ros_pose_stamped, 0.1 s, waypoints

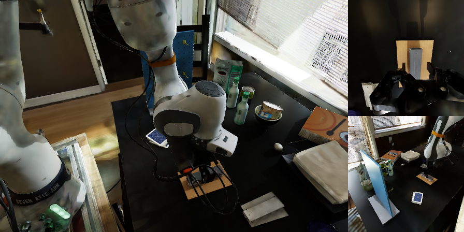R 415 -119 48, -1 0 -100, 21 98 0, 62. Camera 160 -400 626, 37 66 -65, 86 -51 -2
pose: {position: {x: 0.4146, y: -0.1192, z: 0.0480}, orientation: {x: -0.105, y: -0.994, z: -0.001, w: 0.003}}
gripper: {position: 0.0615}

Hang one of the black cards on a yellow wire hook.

pose: {position: {x: 0.4168, y: -0.1197, z: 0.0455}, orientation: {x: -0.109, y: -0.994, z: 0.000, w: 0.003}}
gripper: {position: 0.0623}
